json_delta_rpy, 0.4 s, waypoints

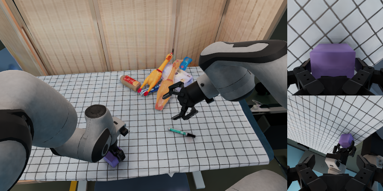R 377 -145 256, 1 76 -65, -91 -26 -32, 85. L 300 112 43, -2 -1 -100, -68 -73 2, 85. Camera -49 -26 826, 66 -3 -75, -8 -100 -3

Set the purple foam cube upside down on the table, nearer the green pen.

{"right": {"position": {"x": 0.2, "y": 0.1, "z": -0.8}, "rotation": {"roll": -0.1, "pitch": 0.0, "yaw": 0.0}}, "left": {"position": {"x": -0.5, "y": 2.8, "z": 2.2}, "rotation": {"roll": 0.5, "pitch": -0.6, "yaw": -0.2}, "grip": 0.53}}
